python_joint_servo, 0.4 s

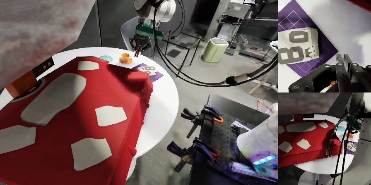R joints -15 35 -7 -97 22 135 21, 665 -214 128, 15 15 -98, 80 55 21, 5. Camera 327 446 526, 29 -67 -69, -87 -48 10
arm.servo_j([-0.261, 0.606, -0.114, -1.698, 0.381, 2.363, 0.360])
arm.gripper.move(0.005)

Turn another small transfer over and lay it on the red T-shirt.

arm.servo_j([-0.273, 0.701, -0.105, -1.748, 0.377, 2.501, 0.235])
arm.gripper.move(0.002)
